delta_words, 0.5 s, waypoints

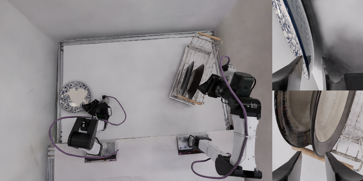R 341 736 145, -23 80 56, 93 35 -12, 31. L -348 1012 64, -70 47 54, 34 88 -32, 24. Camera 1031, 0 98 17, 100 0 0

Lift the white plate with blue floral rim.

R left 1 down 3 tipnear 1 open 1 L up 2 away 8 tipaway 1 tipright 1 close 1
